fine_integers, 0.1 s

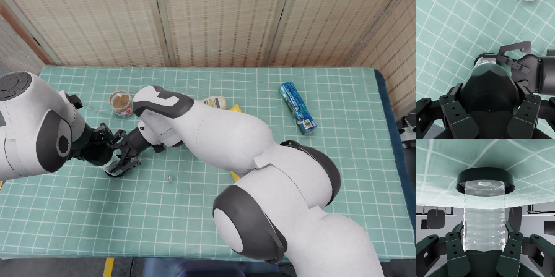R 477 296 74, -43 84 -34, -89 -46 -1, 51. L 477 298 182, 0 -1 -100, 44 -90 0, 70. Camera 224 -23 860, 37 0 -93, -5 -100 -2
47658,29641,7421,-18561,11274,12978,5122,47715,29813,18232,30570,7020,-33,7040

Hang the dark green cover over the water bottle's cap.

47662,29641,7422,-18561,11274,12978,8500,47717,29807,18265,30572,7018,-50,8500
